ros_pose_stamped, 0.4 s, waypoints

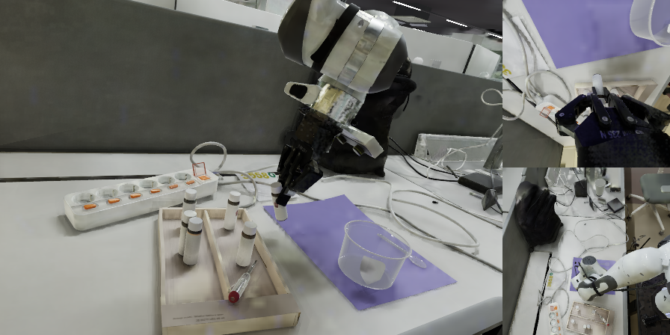R 514 -10 94, 5 29 -96, -97 24 2, 23. Camera 78 330 350, 80 -48 -36, -45 -88 18
pose: {position: {x: 0.5141, y: -0.0100, z: 0.0938}, orientation: {x: -0.610, y: 0.778, z: 0.100, w: 0.111}}
gripper: {position: 0.0227}

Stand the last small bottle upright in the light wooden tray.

pose: {position: {x: 0.5038, y: 0.0612, z: 0.1073}, orientation: {x: -0.606, y: 0.726, z: 0.210, w: 0.250}}
gripper: {position: 0.0004}
